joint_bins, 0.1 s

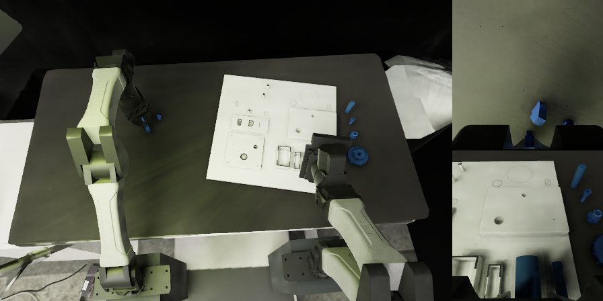R joints -3 63 20 1 8 7, 267 -282 26, 72 -17 -67, -23 -97 0, 46. L joints -1 146 134 -78 0 -31, 452 217 27, 0 0 -100, 49 -87 0, 10. Camera -20 -8 877, 40 -2 -92, -9 -100 -1

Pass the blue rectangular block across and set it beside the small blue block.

128 128 128 128 128 128 152 128 128 128 128 128 128 0
